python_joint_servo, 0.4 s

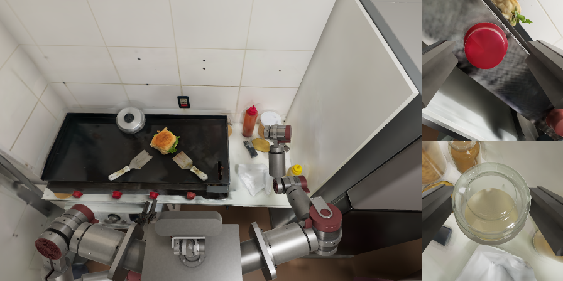R joints 154 -82 -83 -72 -29 113 39, 558 -455 258, 34 -44 -83, -77 -64 2, 63. L joints 121 94 -39 -76 -50 -70 10, 262 264 151, 99 -17 -3, -10 -69 72, 61. Camera -148 -45 1383, 55 -1 -84, -1 -100 1
right.servo_j([2.683, -1.437, -1.448, -1.262, -0.512, 1.974, 0.682])
right.gripper.move(0.063)
left.servo_j([2.110, 1.643, -0.673, -1.320, -0.873, -1.225, 0.173])
left.gripper.move(0.061)

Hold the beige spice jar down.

right.servo_j([2.754, -1.585, -1.492, -1.417, -0.503, 2.090, 0.462])
right.gripper.move(0.022)
left.servo_j([2.162, 1.378, -0.569, -1.559, -0.723, -1.126, 0.031])
left.gripper.move(0.062)
